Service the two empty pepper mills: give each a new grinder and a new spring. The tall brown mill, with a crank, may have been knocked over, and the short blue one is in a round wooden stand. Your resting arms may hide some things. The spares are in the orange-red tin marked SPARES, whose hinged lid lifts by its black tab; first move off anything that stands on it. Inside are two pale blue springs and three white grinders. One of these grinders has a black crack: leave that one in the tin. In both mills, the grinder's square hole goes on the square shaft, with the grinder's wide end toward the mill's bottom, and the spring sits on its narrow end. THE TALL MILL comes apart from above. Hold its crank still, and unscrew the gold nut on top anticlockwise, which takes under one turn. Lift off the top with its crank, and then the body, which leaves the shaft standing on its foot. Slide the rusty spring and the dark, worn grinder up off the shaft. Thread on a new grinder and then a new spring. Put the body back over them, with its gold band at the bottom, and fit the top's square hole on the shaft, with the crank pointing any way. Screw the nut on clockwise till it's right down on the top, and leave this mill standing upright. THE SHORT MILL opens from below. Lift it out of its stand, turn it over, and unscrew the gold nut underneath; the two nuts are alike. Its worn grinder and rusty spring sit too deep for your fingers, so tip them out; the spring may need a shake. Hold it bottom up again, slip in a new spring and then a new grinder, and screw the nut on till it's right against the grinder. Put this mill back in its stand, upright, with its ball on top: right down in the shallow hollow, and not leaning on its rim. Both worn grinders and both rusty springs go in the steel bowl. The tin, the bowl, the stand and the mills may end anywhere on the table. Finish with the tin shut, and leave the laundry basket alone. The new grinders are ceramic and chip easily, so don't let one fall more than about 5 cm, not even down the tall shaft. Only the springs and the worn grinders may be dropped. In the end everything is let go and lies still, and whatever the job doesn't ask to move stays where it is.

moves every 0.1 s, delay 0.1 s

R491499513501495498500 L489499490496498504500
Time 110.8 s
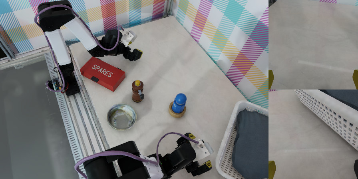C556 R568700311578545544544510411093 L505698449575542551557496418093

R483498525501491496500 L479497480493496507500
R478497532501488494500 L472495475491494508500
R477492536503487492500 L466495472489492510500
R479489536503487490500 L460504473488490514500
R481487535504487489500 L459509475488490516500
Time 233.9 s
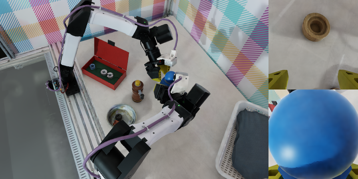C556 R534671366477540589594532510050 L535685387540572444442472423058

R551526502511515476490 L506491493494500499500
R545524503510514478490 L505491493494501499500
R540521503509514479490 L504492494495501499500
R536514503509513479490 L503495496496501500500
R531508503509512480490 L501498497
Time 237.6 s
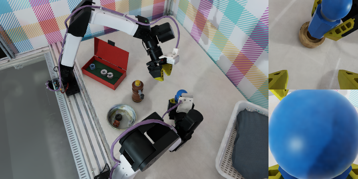C556 R552697366509529595600502490050 L537683385540569439442468425058

R500503501
R500504501
R500507501
R499510500
R499508500
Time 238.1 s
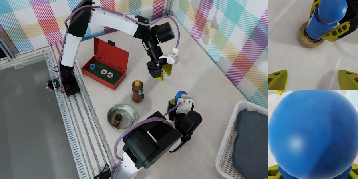C556 R552700366509528596600501490050 L537683385540569439442468425058

R499504500
hold
hold
hold
hold
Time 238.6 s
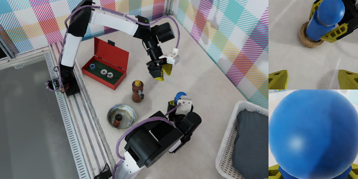C556 R552700366509527596600500490050 L537683385540569439442468425058

hold
hold
R500503500
R500505500
R500507500
R500507501
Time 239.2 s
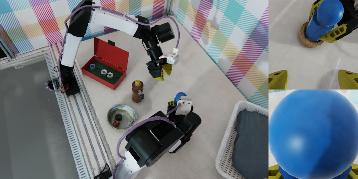C556 R552702366509528596600500490050 L537683386540569439442468425058

R500506501
R500505501
R500502501
R500502500
R500502500
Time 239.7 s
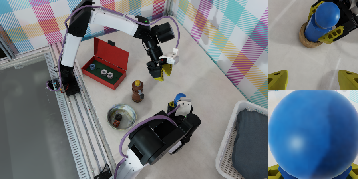C556 R552703366509527596600500490050 L537683386540569439442468425058

R499503500
R499503500
R499503500
R499503500
R499503500
R499503500
R499503500
R499502500
R500502500
R499502500
R499502500499499501530
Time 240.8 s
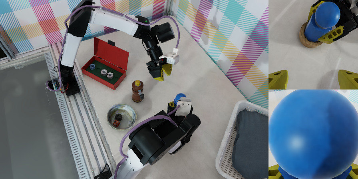C556 R552703366509527596600499491050 L537683386540569439442468425058

R499502500499499501530
R500503499499500501520
R501503499
R500500488
R499497477
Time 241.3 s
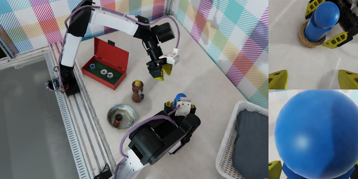C556 R552703366508526596600500492078 L537683386540569439442468425058

R497494468
R493489466
R493482477500498497500
R492481483501497497500
R491485484500497498500
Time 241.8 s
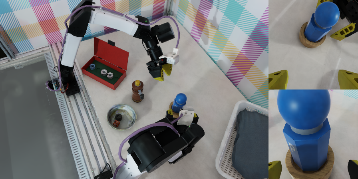C556 R553703356510528596599502489078 L537683386540569439442468425058

R490490483
R491490484
R492490487
R491490488
R492491489
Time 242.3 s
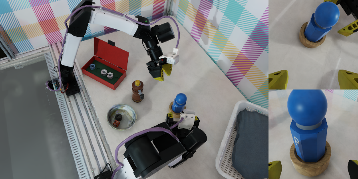C556 R553701351509527596600501490078 L537683386540569439442468425058

R492491488
R492491490
R492492492
R492493495
R492494497
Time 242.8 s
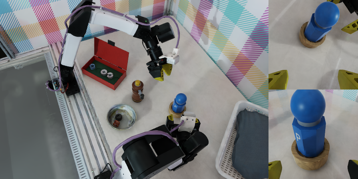C556 R552700348509527596600501490078 L537683386540569439442468425058

R492494497
R493494497
R493494497
R495494498
R497497499
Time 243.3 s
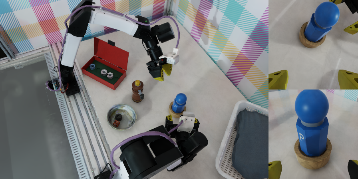C556 R551699347508527596600501491078 L537683386540569439442468425058

R498500499
R499502499
hold
hold
hold
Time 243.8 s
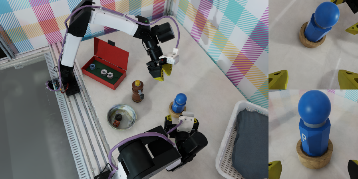C556 R550699347508528596600501491078 L537683386540569439442468425058

R500499500502507522500 L490497498507502503500
R500499500504513544500 L479494496514503506500
R500499500506518564500 L470491495520505508500
R501499501507521574500 L462488493523507509500
R501499501508523579500 L458484496524507509500
R501499501508523582500 L456479500525507509500
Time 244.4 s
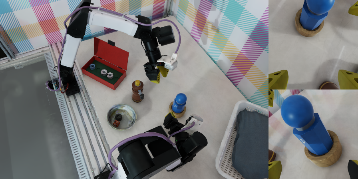C556 R550699347508528596582553478078 L531684383530582451441475423058

R502499501508523582500 L461477503522505507500
R502499501508524583500 L465477504519505505500
R493497496502517568500 L468480505517504505500
R485495492497509553500 L470481505515504504500
R479491490493502540500 L466478504518505505500
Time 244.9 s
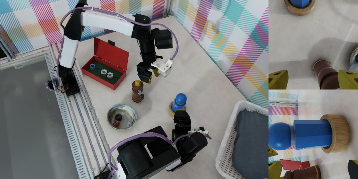C556 R549699346507530595501595470078 L521681381518593469437487423058

R476491490491499534500 L462477502521506506500
R476494493490497532500 L457474501523506508500
R476495494489496531500 L455475503525506509500
R476495496489495531500 L463481508521526505500
R474494497489495531500 L473488512517546502500
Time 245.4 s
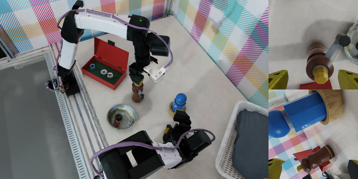C556 R541695343492539592467586461078 L512675377510599489429499429058

R473492499489494529500 L481493514514564500486
R472491501489494529500 L487492512511575498486
R472489504490493528500 L489492510510581498492
R471489506490493529500 L489492509509584498500
R471492508489493530500 L488498508507562502500
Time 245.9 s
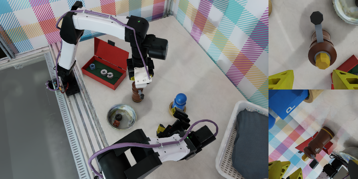C556 R534690342475545586445566449078 L509675379507600496400507498045

R472496509488493532500 L488504507506539506500
R472498511487493533500 L488504507505520506500
R472497512487494534500 L489503507505510506500
R473495515487494534471 L489503507504506505500
R475494517486495535471 L489502506504504505500
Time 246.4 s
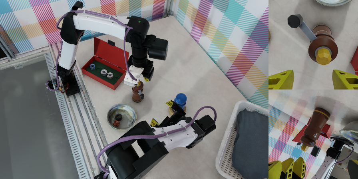C556 R527687347455544578435544438072 L509675379505600497408506538045

R477493518486495534484 L489502506504502505500
R479494516487496531500 L489502506504502505500
R481495513488497528500 L491502506503501504500
R485498508489499523500 L494502504502501503500
R487500507491499519500 L496501502
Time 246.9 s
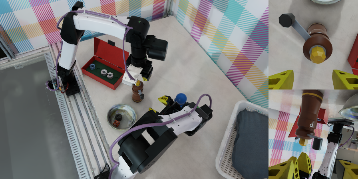C556 R521684354439537570431518430050 L507675380502600500409502541045

R488502507492500516500 L498501501
R488503509492500515500
R488504510493500514500
R489505510493499513500
R491505511494500512500
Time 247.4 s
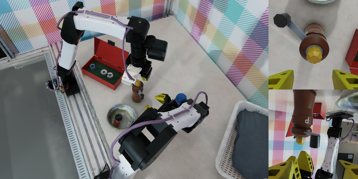C556 R518683356435534568430510429050 L506676380501600501409501541045

R494506509495500511500
R497505508496500509500
R499506506496500508500
R499506506496500507500
R498505506496500507500
